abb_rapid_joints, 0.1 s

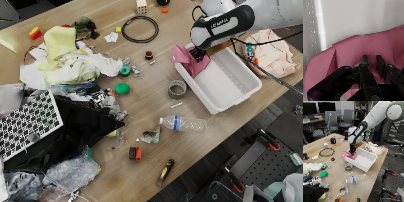R joints -9 46 -6 -97 3 142 -8, 642 -155 70, -2 0 -100, 14 99 0, 15. Camera 310 406 826, 35 -28 -89, -62 -78 0
MoveAbsJ [-8.5,45.9,-5.6,-97.4,3.4,142.0,-8.1], vmax, fine, tool0;
g_MoveTo 15.0;

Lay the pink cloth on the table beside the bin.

MoveAbsJ [-9.1,45.9,-5.4,-98.0,3.7,143.8,-8.7], vmax, fine, tool0;
g_MoveTo 0.1;
